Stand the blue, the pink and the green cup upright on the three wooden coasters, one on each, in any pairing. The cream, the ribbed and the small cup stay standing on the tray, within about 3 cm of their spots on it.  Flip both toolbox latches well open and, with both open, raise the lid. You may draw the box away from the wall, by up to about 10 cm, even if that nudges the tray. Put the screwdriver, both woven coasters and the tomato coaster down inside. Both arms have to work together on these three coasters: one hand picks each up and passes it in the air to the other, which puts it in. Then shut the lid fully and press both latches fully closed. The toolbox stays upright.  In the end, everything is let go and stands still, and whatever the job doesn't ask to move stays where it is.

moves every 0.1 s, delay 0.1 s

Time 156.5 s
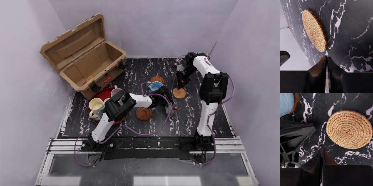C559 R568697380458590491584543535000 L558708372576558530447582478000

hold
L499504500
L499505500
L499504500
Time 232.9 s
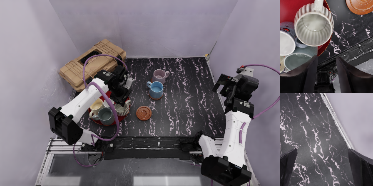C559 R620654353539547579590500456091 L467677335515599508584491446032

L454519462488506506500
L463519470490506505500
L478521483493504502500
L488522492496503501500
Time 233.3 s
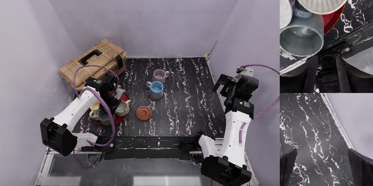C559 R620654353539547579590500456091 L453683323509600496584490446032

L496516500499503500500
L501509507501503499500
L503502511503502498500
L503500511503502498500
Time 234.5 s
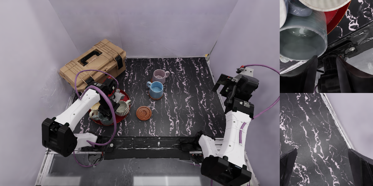C559 R620654353539547579590500456091 L452688323508599493582489444032

L502498501
hold
hold
hold
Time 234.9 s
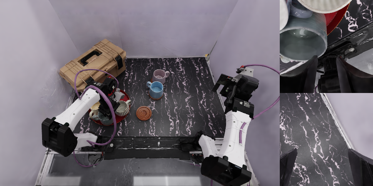C559 R620654353539547579590500456091 L452687323509599495582489444032

L503507503502495500500
L505514507504489500500
L505522507503490500500
L502529503501493500500
L498530496498496501500
L496528493497497502500
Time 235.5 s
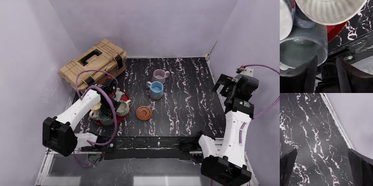C559 R620654353539547579590500456091 L454692325511599498586490449032

L497520493497498502500
L497514494498498502500
L498509495498498502483
L497508494498498502483
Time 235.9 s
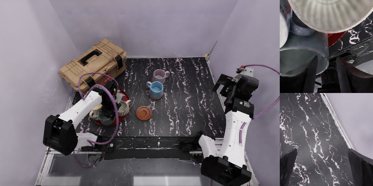C559 R620654353539547579590500456091 L454696325511599498586490450028

L497508493498498502487
L496508493498498502500
L496507494498499502500
L497503497
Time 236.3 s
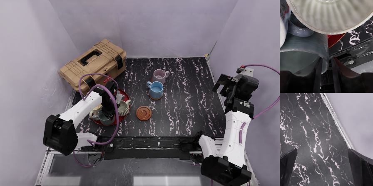C559 R620654353539547579590500456091 L453697324510599496587489451016

hold
L499500500500500501485
L498500500500500501485
L499500500500500501491
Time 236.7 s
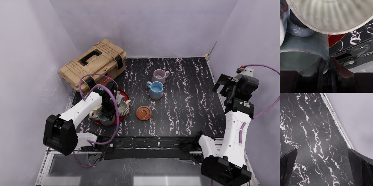C559 R620654353539547579590500456091 L453698325509600498587491451006

L499500496498500500495
L499500496498500500495
L499500496498500500495
L500500497
L500500497
L500500497
L500500497
L500500497
L500500497
L500500497
L500500497
L500500497
L500500498
L500500498
L500500498
L500500498
L497490491497500501495
L495480484494500502495
L495465479494500502495
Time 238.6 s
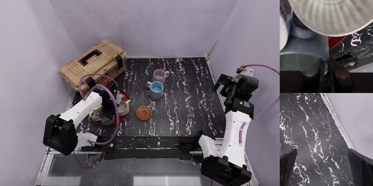C559 R620654353539547579590500456091 L453698325509600497587491451006

L494450475493499503495
L495440477496499502495
L497437479498498501495
L502445491503499500495
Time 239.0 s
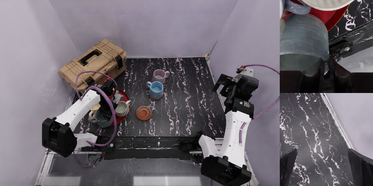C559 R620654353539547579590500456091 L452685318508599488587487452006

L507454501508499499495
L516469497509501499495
L523480490509502499495
L531488480509505498495
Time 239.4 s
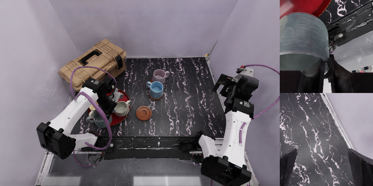C559 R620654353539547579590500456091 L456676314507599488585488449006

L537491475509507497495
L539494474509509496495
L541498476508510496495
L546501484507513495495
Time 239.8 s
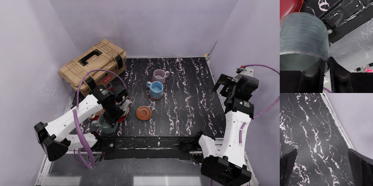C559 R620654353539547579590500456091 L465675303505599488576489436006

L552503491507516494495
L561504503506523494495
L569502511506529492495
L577499528506533489495
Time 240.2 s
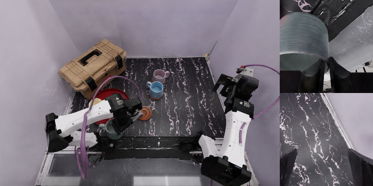C559 R620654353539547579590500456091 L476678297497599485560490421006

L578499539506536488495
L569498555506533489495
L559497566506530490495
L548495568507524489495
